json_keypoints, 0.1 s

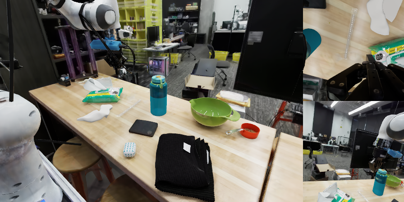R 535 173 227, 9 6 -99, -30 95 3, 0. Camera -24 -457 478, 71 53 -46, 59 -81 -2
{"arm": {"points": [523.6, 165.7, 346.7, 537.8, 163.1, 227.2, 531.7, 182.4, 227.7]}}

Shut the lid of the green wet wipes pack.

{"arm": {"points": [568.8, 253.0, 338.3, 578.6, 247.3, 218.4, 570.3, 265.7, 218.6]}}
